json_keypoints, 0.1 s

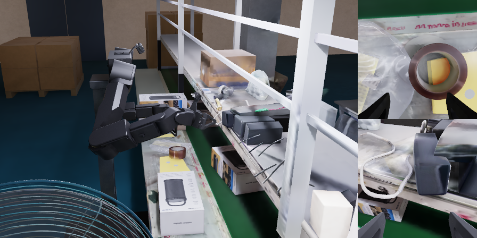R 367 -445 497, 90 35 -26, 37 -93 1, 68. L 310 260 150, 34 -3 -94, -6 -100 1, 59. Camera 50 -1820 1011, 13 93 -34, 99 -14 0
{"right": {"points": [259.1, -487.5, 528.3, 350.7, -404.5, 496.2, 383.0, -485.9, 497.3]}, "left": {"points": [269.1, 263.8, 262.9, 308.2, 220.9, 150.7, 312.6, 299.8, 149.9]}}

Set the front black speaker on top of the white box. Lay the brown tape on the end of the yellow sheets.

{"right": {"points": [279.6, -510.4, 529.5, 369.9, -425.7, 498.4, 403.1, -506.5, 497.5]}, "left": {"points": [271.1, 268.9, 241.7, 298.2, 229.5, 125.6, 303.6, 303.3, 125.4]}}
